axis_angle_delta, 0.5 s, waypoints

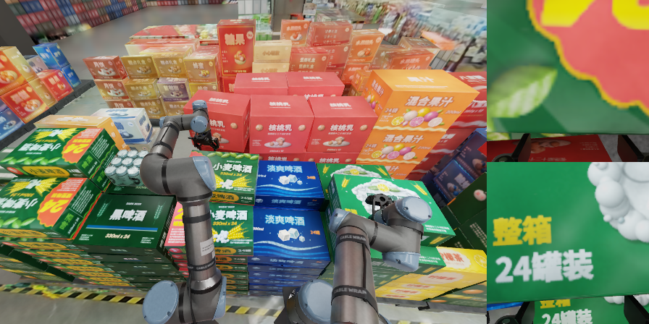R 240 -509 1086, 25 -6 -97, -22 -98 0, 87. L 759 203 1074, -8 1 -100, 12 99 0, 87. Camera -120 -32 1865, 71 2 -71, -1 -100 -3

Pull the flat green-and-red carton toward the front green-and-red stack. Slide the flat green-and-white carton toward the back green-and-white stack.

right position: 3.1 1.0 2.0; rotation: -0.10 -0.55 -0.83 3.3; gripper: 8.7
left position: 0.0 0.0 0.0; rotation: -0.11 0.99 0.12 0.1
